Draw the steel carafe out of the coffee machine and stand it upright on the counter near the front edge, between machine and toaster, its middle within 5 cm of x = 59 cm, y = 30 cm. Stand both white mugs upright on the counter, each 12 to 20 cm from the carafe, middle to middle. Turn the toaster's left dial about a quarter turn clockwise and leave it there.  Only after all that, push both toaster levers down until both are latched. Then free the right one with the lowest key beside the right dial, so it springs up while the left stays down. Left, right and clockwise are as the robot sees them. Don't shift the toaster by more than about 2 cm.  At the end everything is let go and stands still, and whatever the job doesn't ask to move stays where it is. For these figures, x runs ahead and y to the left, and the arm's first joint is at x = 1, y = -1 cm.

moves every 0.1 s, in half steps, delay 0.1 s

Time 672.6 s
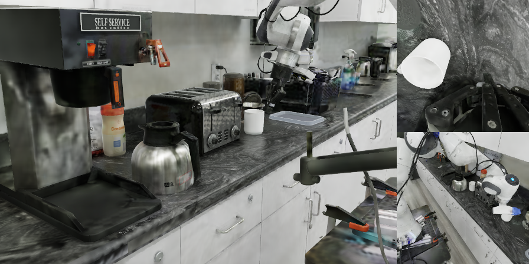C515 R564575599472596496522502402000e594460495

hold
hold
R493498519500502500540
R486496536498504500540
R471496574496508499538
R460496607494514501529
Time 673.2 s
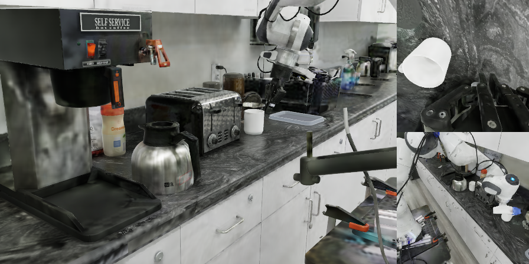C515 R563574601472596496522503402021e593462497

R458504617492516501520
R461516611490514498511
R470532580490510498500
R477544555492508499500
R482552533494506499500
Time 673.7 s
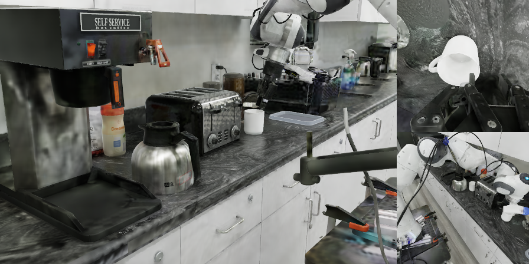C515 R559575616471596496516500401042e592472506

R485554520494504499500
R487552514496504499500
R489550514
R491546517e511526528
R491542519e513524529
